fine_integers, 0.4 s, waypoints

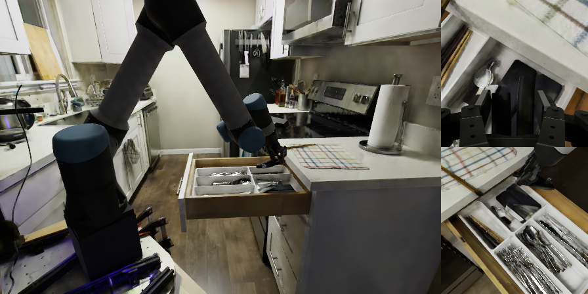R 637 -184 18, 50 -10 -86, -20 -98 0, 41. Camera -123 -589 373, 68 65 -34, 69 -72 -1
63734,-18360,1785,29690,-3076,8083,4134

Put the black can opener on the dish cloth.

63839,-18464,4882,29616,-3078,8158,119
